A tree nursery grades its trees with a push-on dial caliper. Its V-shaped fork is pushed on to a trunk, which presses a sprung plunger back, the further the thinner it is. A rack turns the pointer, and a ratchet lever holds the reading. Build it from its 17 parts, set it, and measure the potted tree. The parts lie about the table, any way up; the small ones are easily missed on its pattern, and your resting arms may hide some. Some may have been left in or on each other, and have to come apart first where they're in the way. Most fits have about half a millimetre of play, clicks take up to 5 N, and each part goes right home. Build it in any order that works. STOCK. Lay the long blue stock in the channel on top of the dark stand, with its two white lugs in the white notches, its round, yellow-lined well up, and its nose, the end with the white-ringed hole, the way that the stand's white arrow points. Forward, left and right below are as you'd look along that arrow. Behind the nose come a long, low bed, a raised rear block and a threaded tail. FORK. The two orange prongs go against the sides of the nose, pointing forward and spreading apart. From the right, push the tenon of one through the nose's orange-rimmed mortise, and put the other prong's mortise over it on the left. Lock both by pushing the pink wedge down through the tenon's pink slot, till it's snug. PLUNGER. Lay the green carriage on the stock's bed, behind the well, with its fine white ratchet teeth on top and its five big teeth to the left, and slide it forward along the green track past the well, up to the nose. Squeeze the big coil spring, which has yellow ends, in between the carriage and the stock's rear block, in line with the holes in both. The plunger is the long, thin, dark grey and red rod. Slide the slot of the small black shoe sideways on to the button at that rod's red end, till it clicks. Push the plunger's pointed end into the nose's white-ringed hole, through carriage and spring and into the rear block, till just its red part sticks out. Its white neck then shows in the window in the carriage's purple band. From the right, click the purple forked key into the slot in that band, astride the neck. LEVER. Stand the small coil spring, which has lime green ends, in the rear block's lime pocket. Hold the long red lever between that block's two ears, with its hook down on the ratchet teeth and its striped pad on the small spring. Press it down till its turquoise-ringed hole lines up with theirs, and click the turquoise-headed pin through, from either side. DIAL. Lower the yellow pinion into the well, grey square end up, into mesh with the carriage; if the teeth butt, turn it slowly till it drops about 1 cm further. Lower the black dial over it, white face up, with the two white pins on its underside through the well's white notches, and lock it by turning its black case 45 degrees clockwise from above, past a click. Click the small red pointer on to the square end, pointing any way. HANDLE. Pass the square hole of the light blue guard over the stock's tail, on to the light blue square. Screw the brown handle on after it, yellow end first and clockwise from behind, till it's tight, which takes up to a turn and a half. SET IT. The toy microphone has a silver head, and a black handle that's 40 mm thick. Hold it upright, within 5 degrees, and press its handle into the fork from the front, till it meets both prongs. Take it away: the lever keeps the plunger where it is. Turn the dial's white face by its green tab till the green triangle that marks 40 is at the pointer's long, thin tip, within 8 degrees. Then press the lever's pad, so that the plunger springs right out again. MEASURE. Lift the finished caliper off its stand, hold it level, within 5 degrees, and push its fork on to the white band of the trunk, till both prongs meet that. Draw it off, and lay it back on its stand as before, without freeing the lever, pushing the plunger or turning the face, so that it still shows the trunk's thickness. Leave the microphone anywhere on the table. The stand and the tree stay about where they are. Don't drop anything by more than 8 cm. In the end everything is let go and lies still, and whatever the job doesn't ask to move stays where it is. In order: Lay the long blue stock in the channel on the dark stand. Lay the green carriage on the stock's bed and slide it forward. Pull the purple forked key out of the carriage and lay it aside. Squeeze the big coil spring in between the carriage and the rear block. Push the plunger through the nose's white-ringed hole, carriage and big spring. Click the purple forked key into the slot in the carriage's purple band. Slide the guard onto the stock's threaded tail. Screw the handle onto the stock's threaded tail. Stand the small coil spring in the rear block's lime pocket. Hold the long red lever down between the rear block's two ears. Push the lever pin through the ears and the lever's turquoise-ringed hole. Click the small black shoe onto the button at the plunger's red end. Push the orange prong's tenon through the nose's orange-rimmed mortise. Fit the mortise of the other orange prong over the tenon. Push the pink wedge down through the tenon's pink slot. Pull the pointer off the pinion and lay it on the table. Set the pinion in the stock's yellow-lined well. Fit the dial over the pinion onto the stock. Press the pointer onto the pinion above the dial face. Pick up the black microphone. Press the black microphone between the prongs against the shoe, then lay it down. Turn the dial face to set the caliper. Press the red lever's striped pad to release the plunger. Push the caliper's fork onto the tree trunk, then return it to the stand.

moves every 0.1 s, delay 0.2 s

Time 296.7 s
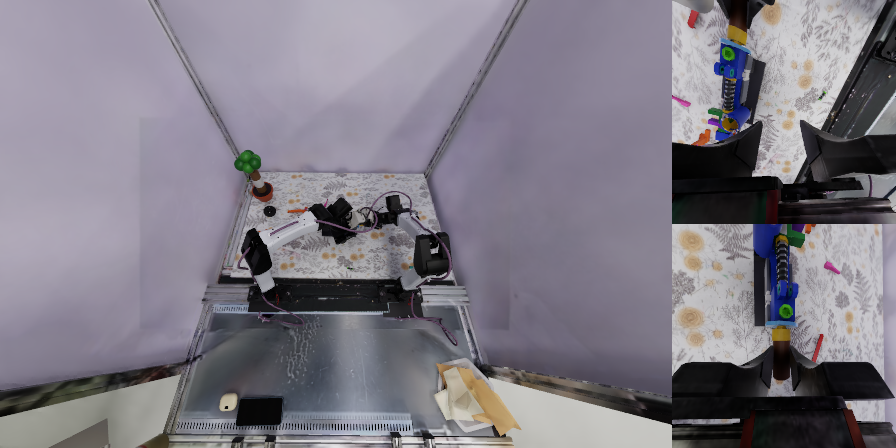C560 R536722377424562520504474596026 L508706351546587517531502405060

R501501483466500502490
R500500483466500502490
R500499483466499502490
R500497482466499503490
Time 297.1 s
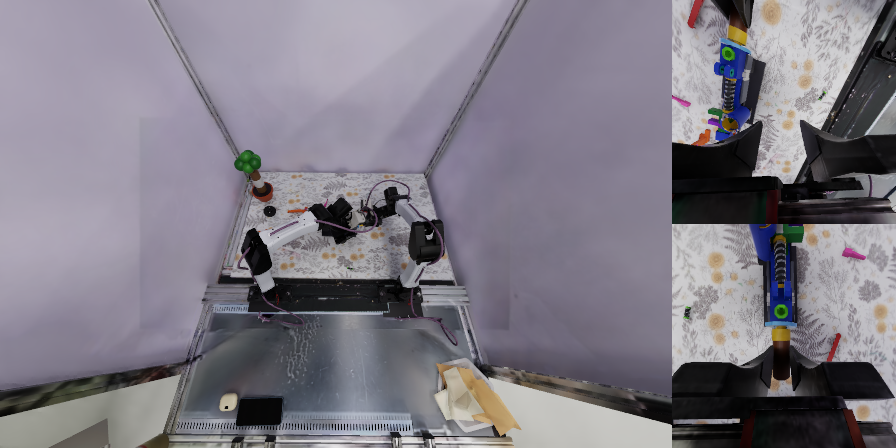C560 R536722377424564503504501600026 L508706351546587517531502405060

R501496482466500503490
R500495482466500503490
R501496485472499503490
R501497488478499503490
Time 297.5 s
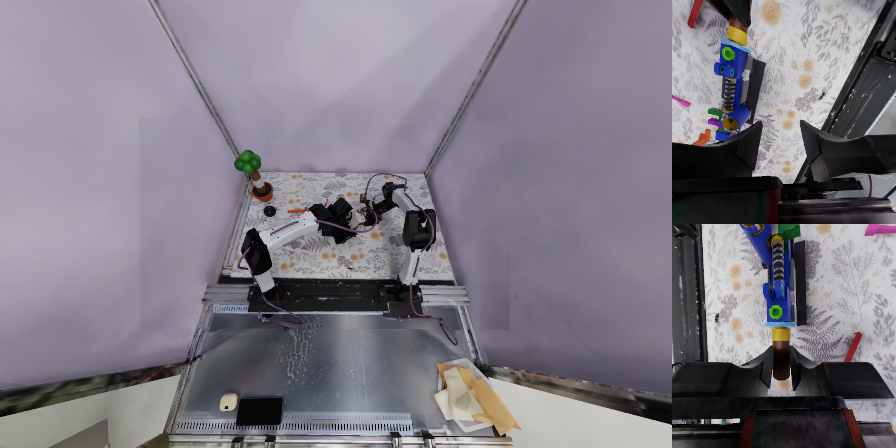C560 R536722377423562486505528596026 L508706351546587517531502405060

R500497491483500503490
R500498494486499503490
R500499497487499503490
R500500499489500503490
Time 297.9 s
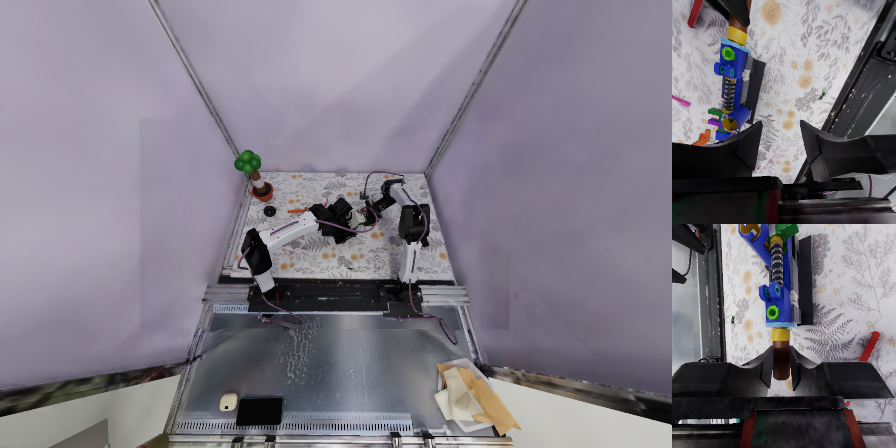C560 R536722377423559475505544590026 L508706351546587517531502405060

R500499497492500503490
R500499497495500503490
R500499497497500503490
R500500498498500503490
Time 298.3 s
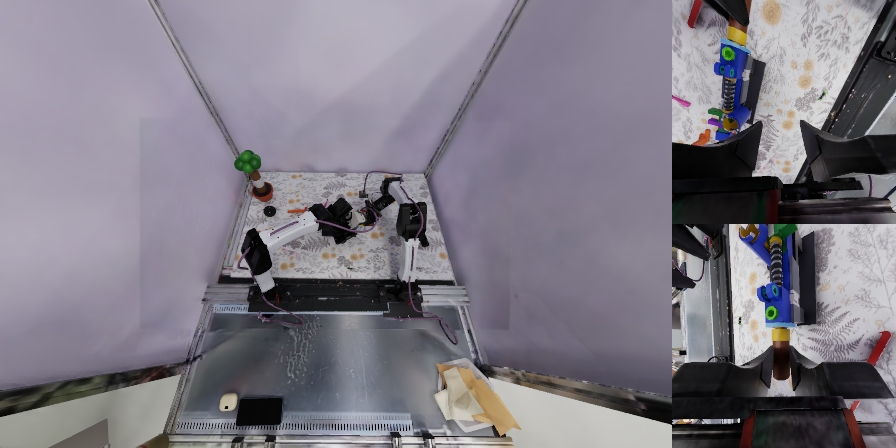C560 R536722378423556470505552585026 L508706351546587517531502405060

R500502502500500503531
R500504506502499503531
R499504508507499503529
R498500507511499502500
R498495506514499502500
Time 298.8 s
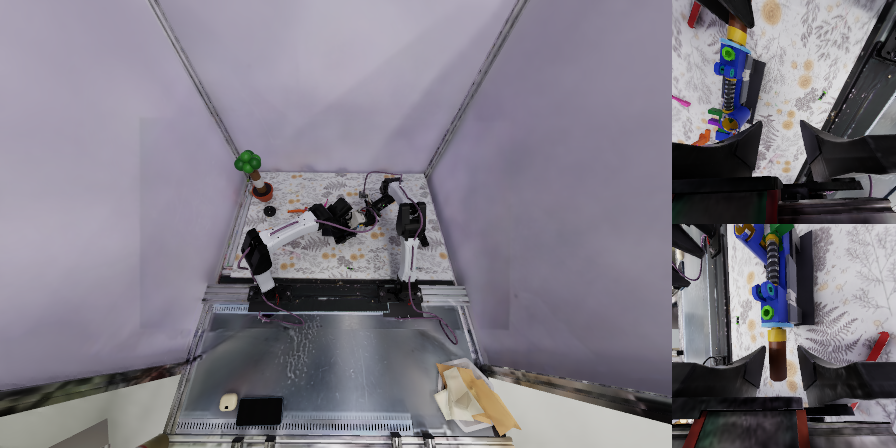C560 R536724379423556471505551586055 L508706351546587517531502405060

R499492505516499502500
R499487507523499502500
R499485507528499502500
R499484507531499502500
